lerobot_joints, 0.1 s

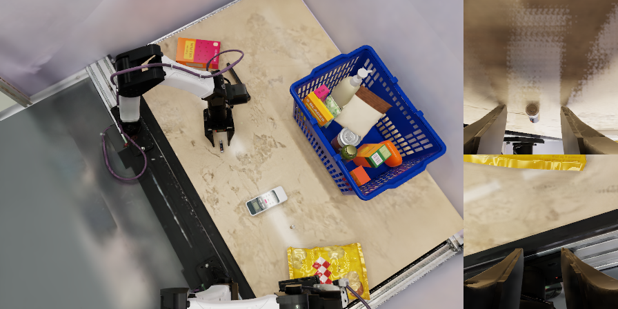R joints -28 66 63 -72 -2 -8, 169 -392 165, 23 -9 -97, -34 -94 1, 33. L joints -21 106 57 -43 21 -87, 239 110 11, -16 -33 -93, 91 -41 -1, 44. Camera 104 -206 1184, 12 21 -97, 86 -51 -1
{"right_j1.pos": -28.4, "right_j2.pos": 66.0, "right_j3.pos": 62.8, "right_j4.pos": -72.0, "right_j5.pos": -2.2, "right_j6.pos": -8.1, "right_grip.pos": 37, "left_j1.pos": -21.2, "left_j2.pos": 105.6, "left_j3.pos": 57.4, "left_j4.pos": -43.1, "left_j5.pos": 21.2, "left_j6.pos": -86.6, "left_grip.pos": 50}

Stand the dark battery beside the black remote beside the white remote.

{"right_j1.pos": -28.4, "right_j2.pos": 66.0, "right_j3.pos": 62.8, "right_j4.pos": -72.0, "right_j5.pos": -2.2, "right_j6.pos": -8.1, "right_grip.pos": 38, "left_j1.pos": -21.2, "left_j2.pos": 105.6, "left_j3.pos": 57.4, "left_j4.pos": -43.1, "left_j5.pos": 21.2, "left_j6.pos": -86.6, "left_grip.pos": 46}
